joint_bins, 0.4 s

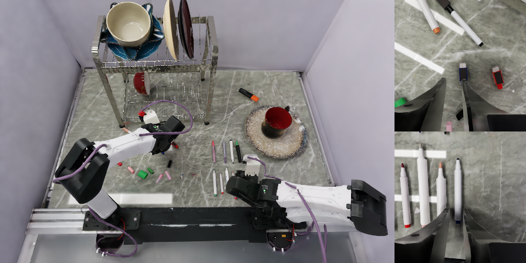R joints 69 55 18 -34 37 63, 128 -177 22, 67 6 -74, 4 -100 -5, 21. L joints -42 92 56 -40 -38 -66, 282 159 66, 55 32 -77, 50 -87 0, 24. Camera -172 20 956, 50 -3 -87, -1 -100 2

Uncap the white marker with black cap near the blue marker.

127 119 143 105 127 126 60 127 128 128 128 128 129 69
